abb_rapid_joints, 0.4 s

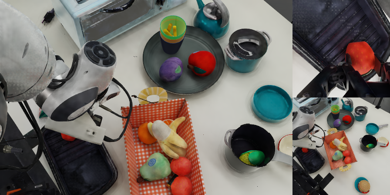R joints -6 22 23 -144 10 149 -33, 351 163 46, -32 15 -93, -59 74 32, 41. Camera 280 -258 960, 28 35 -89, 78 -63 0
MoveAbsJ [-5.7,22.0,22.6,-143.7,10.0,149.4,-32.6], vmax, fine, tool0;
g_MoveTo 41.3;

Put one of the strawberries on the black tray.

MoveAbsJ [-3.9,22.2,21.0,-143.8,7.8,150.9,-29.7], vmax, fine, tool0;
g_MoveTo 63.3;
